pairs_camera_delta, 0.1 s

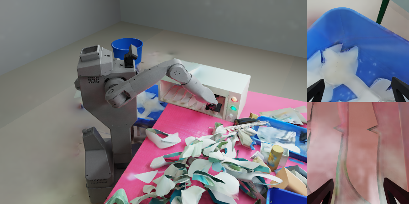R 486 52 2155, 30 24 92, 90 24 -36, 68. L -64 -173 2502, 69 45 57, 30 53 -79, 90. Base. Camera 1315, 0 -83 -56

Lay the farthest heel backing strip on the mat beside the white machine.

R: position x=+0 y=+0 z=+0 grip=+1 | L: position x=+0 y=+0 z=+0 rotation rx=-0.1 ry=+0.0 rz=+0.0 grip=-1 | base forward=+6 left=+0 turn_left=+1.1
